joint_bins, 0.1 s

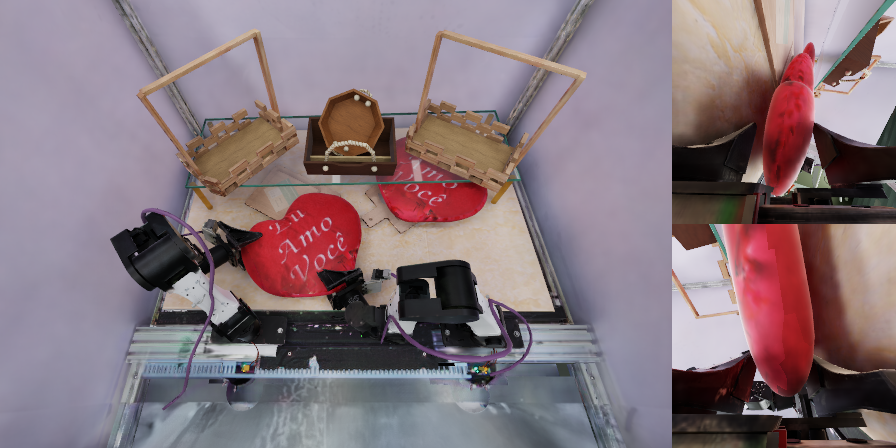R joints 89 123 34 71 56 106, 136 108 56, 84 50 -20, -19 -7 -98, 65. L joints 44 101 28 -14 76 -4, 238 309 59, 68 -69 -25, 18 -16 97, 89. Camera -135 38 863, 48 4 -88, 2 -100 -4

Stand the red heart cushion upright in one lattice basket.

128 128 128 128 128 128 87 125 124 120 149 127 110 254
